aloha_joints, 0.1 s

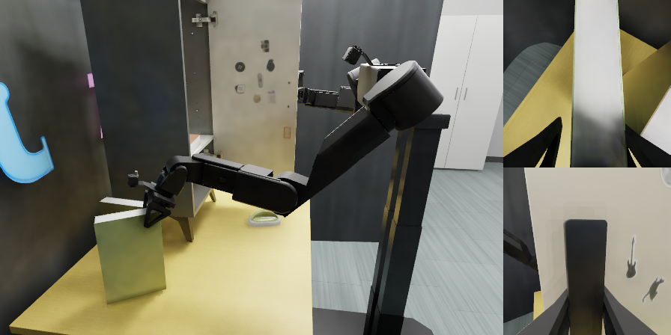R joints 28 66 -34 -88 -85 78 7, 280 -400 524, 44 88 16, 90 -45 0, 29. L joints 46 0 -13 53 4 41 -64, 648 227 248, 51 28 -82, 52 -86 3, 53. Camera 242 985 698, 13 -93 -34, -99 -14 0
[0.798, 0.004, -0.225, 0.923, 0.071, 0.722, -1.116, 0.53, 0.485, 1.147, -0.597, -1.533, -1.482, 1.368, 0.128, 0.29]

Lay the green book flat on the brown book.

[0.796, 0.003, -0.221, 0.922, 0.070, 0.721, -1.116, 0.54, 0.493, 1.146, -0.596, -1.543, -1.485, 1.386, 0.128, 0.23]
